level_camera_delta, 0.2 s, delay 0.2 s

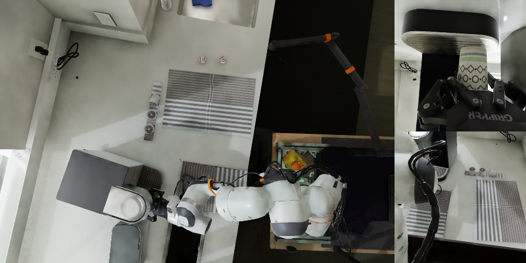R -257 1326 -211, -88 40 25, -28 0 -96, 70. Camera 1429, 0 100 8, 100 0 0

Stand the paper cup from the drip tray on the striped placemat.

R572490481500508500499
